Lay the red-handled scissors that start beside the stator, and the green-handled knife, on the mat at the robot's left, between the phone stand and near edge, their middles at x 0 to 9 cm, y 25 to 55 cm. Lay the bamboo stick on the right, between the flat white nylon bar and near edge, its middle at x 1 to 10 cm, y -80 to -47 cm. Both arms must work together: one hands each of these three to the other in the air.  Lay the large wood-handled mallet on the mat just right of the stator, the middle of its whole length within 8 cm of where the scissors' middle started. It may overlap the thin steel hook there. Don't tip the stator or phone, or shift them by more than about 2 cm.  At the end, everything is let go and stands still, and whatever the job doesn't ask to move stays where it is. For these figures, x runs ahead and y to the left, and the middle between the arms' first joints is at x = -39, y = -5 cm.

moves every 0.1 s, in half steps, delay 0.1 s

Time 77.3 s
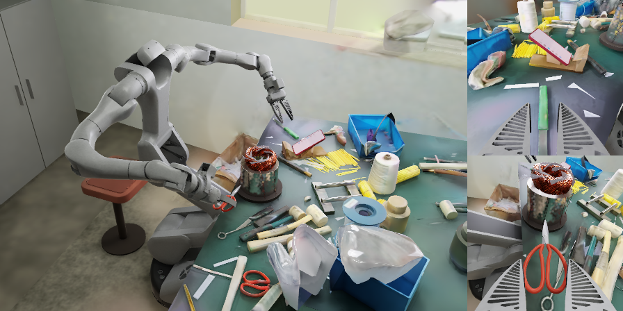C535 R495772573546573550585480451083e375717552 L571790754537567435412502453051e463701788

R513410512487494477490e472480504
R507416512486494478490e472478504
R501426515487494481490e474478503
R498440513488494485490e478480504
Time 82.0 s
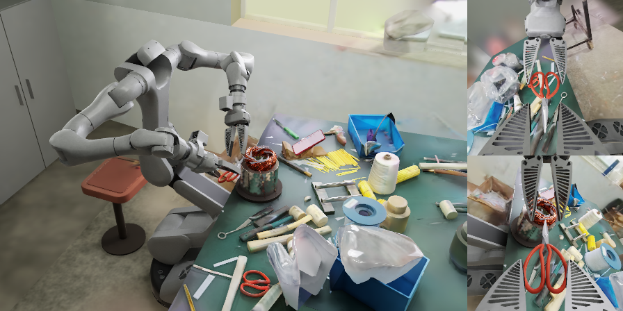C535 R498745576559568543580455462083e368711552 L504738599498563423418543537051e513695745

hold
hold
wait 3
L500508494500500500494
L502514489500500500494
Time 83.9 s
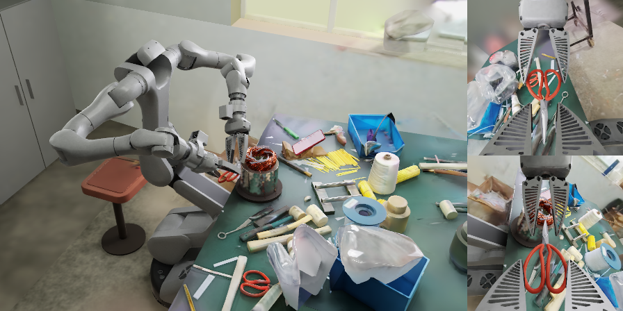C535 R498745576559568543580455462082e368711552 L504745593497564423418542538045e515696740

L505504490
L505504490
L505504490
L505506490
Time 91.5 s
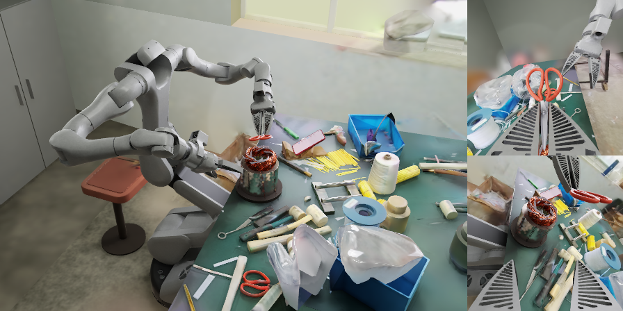C535 R498745576559568543580454462110e368711552 L534729622497532405402516509014e486719769

L568556624489476523490e411534547
L557562635493476522490e410524545
L549566642496478518490e411512543
L537566644498478518490e414504539
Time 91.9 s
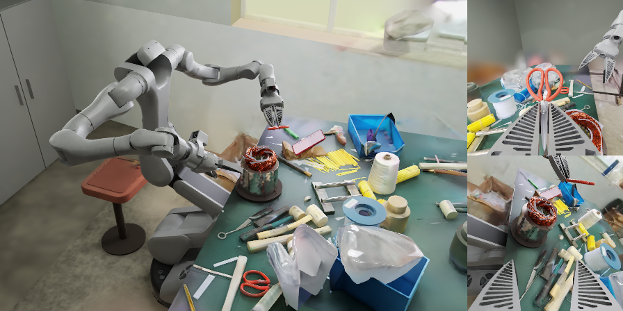C535 R498745576559568543580454462110e368711552 L548736649510526404401505491014e469723778

L528562643499478515490e417496536
L516558634502482512490e425488533
L510552624503484509490e435484527
L505542609503486508490e444484522
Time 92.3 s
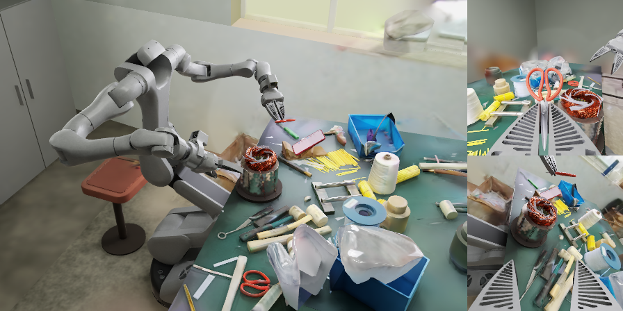C535 R498745576559568543580454462110e368711552 L554744677522528406403499477014e455722785

L498536590505488507490e454484519
L497526567504490505490e466488512
L497520539501494504490e479492507
L498512518e492498503
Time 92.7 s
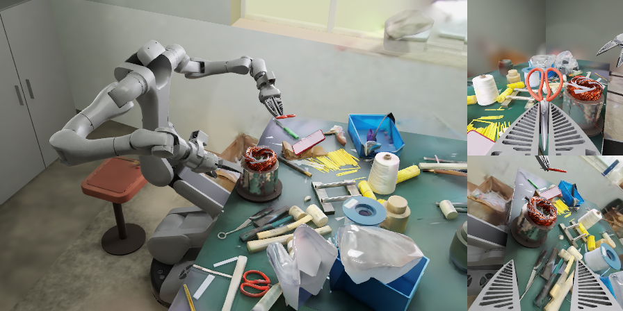C535 R498745576559568543580454462110e368711552 L554749690527530408404498471014e447719788

L498506507
L499502504
L499502503
L501502502
L501502502
hold
L503524526506498504490e499488504
L510580592520492510490e498456518
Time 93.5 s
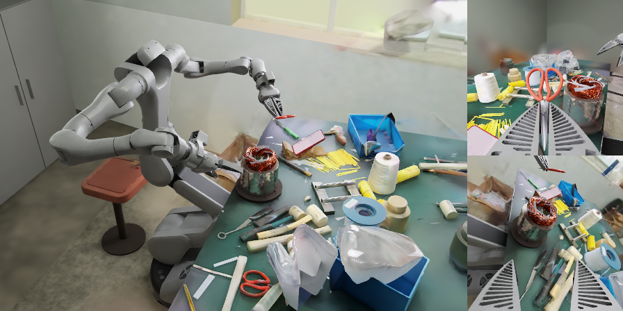C535 R498745576559568543580454462110e368711552 L554750693527531409405496470014e446716789

L512636668537488514490e499420528
L499662715549490518490e509398526
L482648721554494519490e523398517
L474612688548498517490e528414507
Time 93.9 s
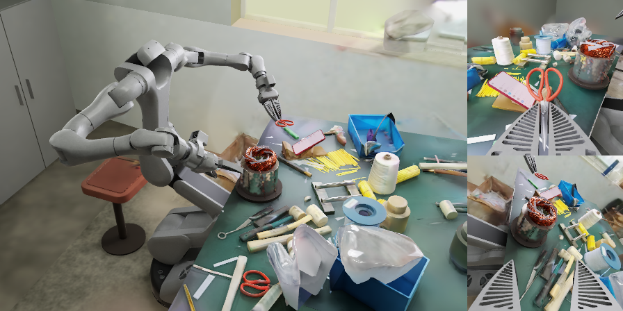C535 R498745576559568543580454462110e368711552 L555777732529559425408497462014e447703792

L475570620532502512490e523444500
L483532548513502506490e513476500
L494510513
L501502502
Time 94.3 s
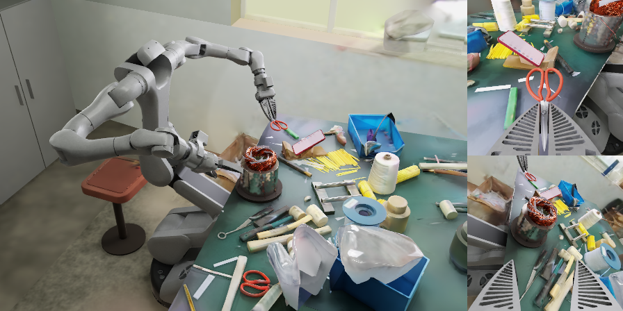C535 R498745576559568543580454462110e368711552 L552786747525570433408497462014e451694793

L503500501
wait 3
L503512497
L505522492
L509522488
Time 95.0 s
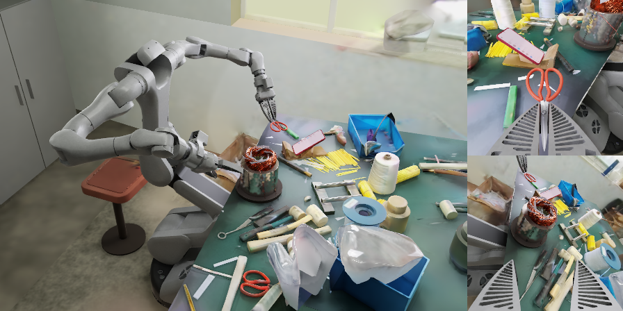C535 R498745576559568543580454462110e368711552 L552789747525571434408497462014e452694793

L510520488
L510520488
L509512490
L508508493
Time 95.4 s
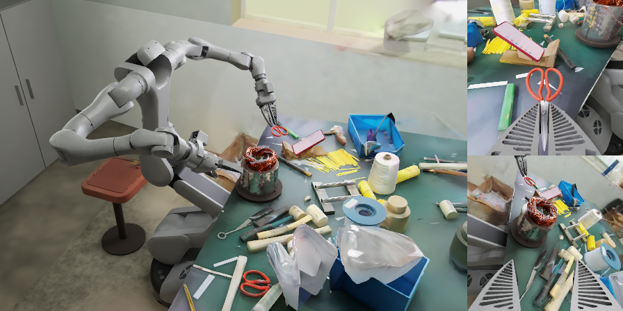C535 R498745576559568543580454462110e368711552 L553793745525571434408497462014e455695792

L506512494
L505514492
L507512491
L508510493
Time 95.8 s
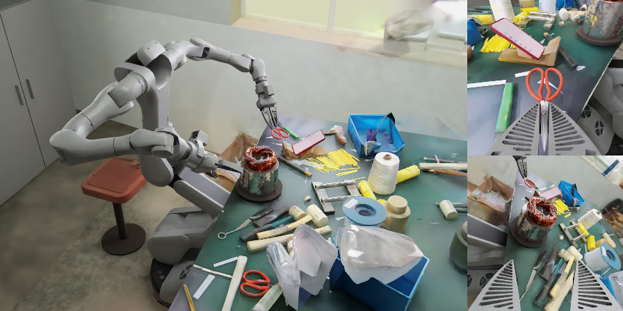C535 R498745576559568543580454462110e368711552 L554797743525571434408497462014e456696791

L508508493
L506506494
L504506494
L505506496e497518499
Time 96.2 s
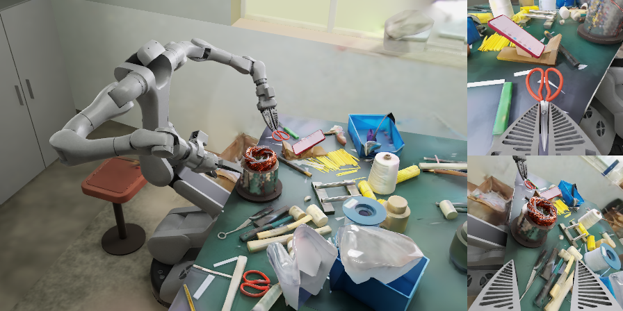C535 R498745576559568543580454462110e368711552 L555799743525570434408497462014e458697790

L505506496e497518499
L504506494
L501508497
L500510500
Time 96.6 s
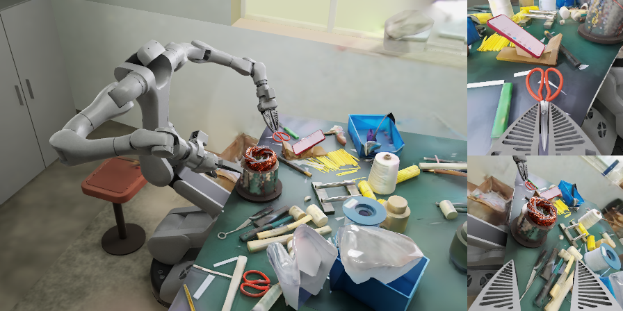C535 R498745576559568543580454462110e368711552 L555800742525570433407497462014e458699790

L503510501
L502508499
L504506499
L502508499e497516499
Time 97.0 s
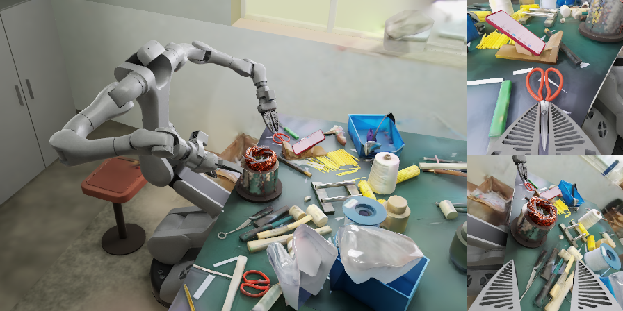C535 R498745576559568543580454462110e368711552 L555802742525570433408497462014e458700790

L502508499e496516499
L501508497
L498506501
L499504503
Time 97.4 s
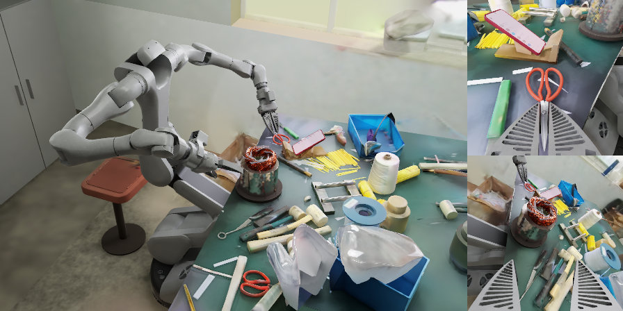C535 R498745576559568543580454462110e368711552 L556803741526570433408498462014e458702790

L498504501
hold
L498504501
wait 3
L498500501500500500531
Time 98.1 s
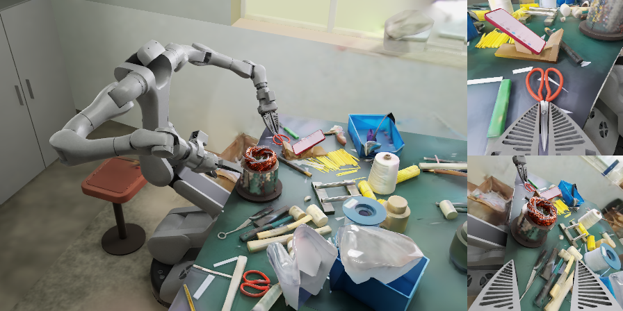C535 R498745576559568543580454462110e368711552 L556803742526570433408498462014e458702790

L498500501500500500531
L500500500500500500524
L500500500500500500505
hold
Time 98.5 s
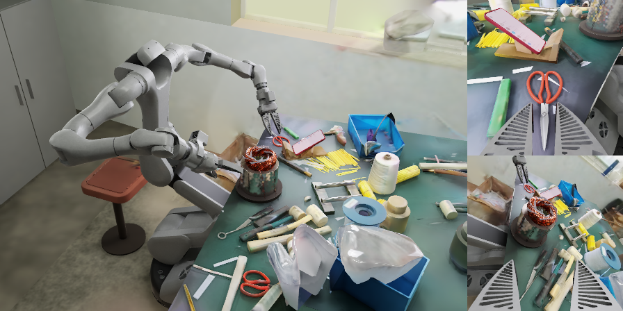C535 R498745576559568543580454462110e368711552 L556803742526570433408498462043e458702790

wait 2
L498488501499500498500
L496478501499500496500
L489480500499500496500
L487480500499500496500
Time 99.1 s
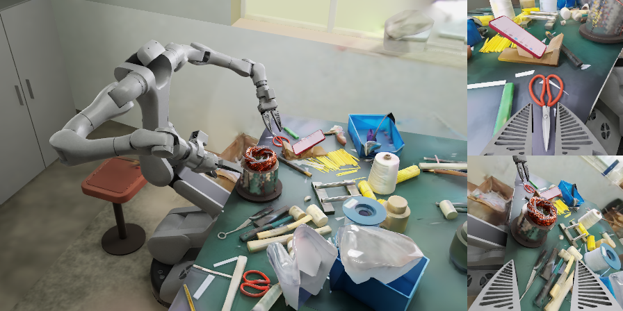C535 R498745576559568543580454462110e368711552 L556799742528569433408500462043e455701791

L488480502499500496500
L490482502499500496500
L487480500
L485478501499500498500
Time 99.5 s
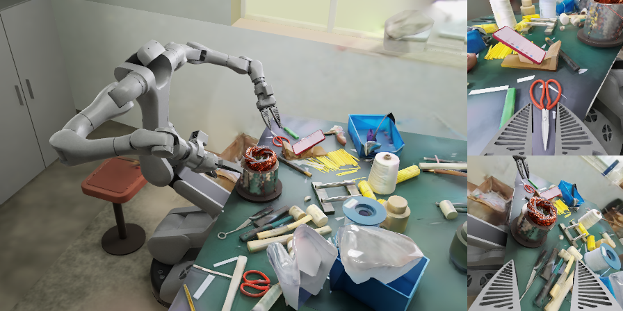C535 R498745576559568543580454462110e368711552 L555793742530567432408503462043e450700792

L486478503499500496500
L486480503
L485478501497500497500e485482505
L487480500e489480506
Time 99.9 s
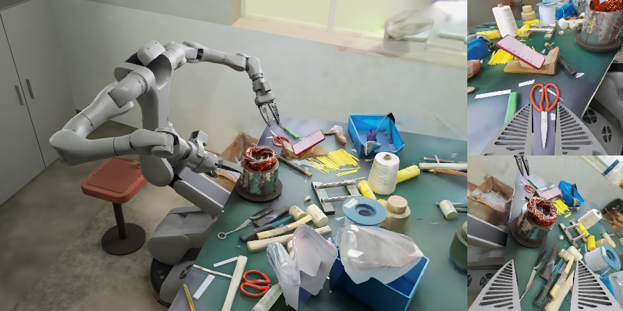C535 R498745576559568543580454462110e368711552 L553788743533565432408505461043e446699793

L489492500
L496496495
L501496496
L502496495
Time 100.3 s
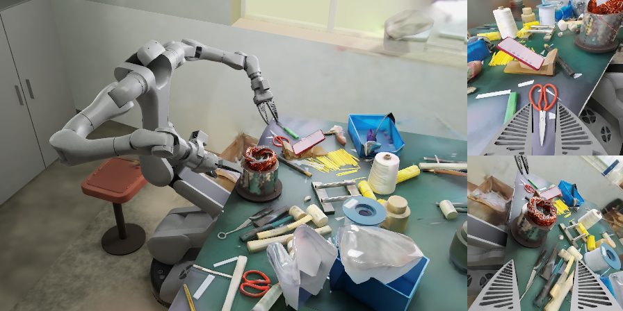C535 R498745576559568543580454462110e368711552 L552787744532566432408505462043e445697794

L502496495
L502496495
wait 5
R501502497500502500500e500502500
R508504487504506499500e501508502
R518506472508512499500e505516502
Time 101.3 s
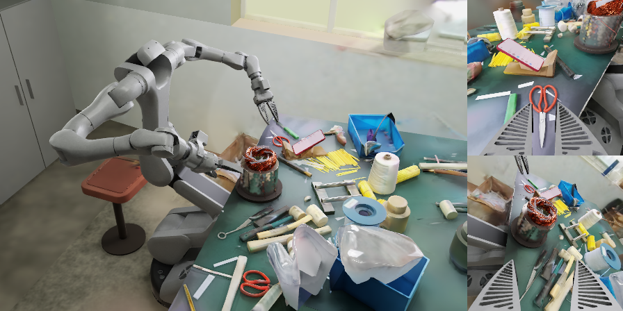C535 R498746575560568543580455460110e368712553 L552787743532565431408505462043e445697794

R527508456510518498500e510524503
R536508447514522497500e513532506
R542510440516526498500e519540506
R549512436520528497500e526546508
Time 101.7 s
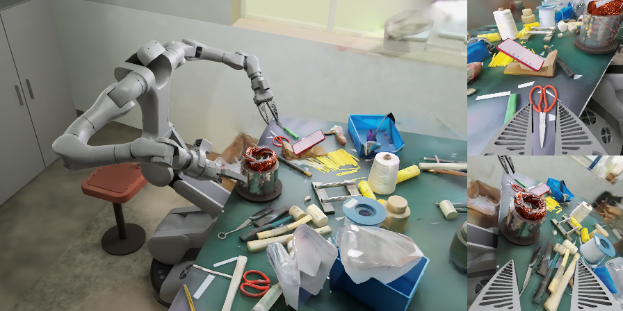C535 R504750566565564541573460445110e370718554 L552787743532565431408505462043e445697794

R557516435522530496500e533550509
R564522437525530498500e541552509
R571528445525530498500e552552509
R579530454525528499500e563552509
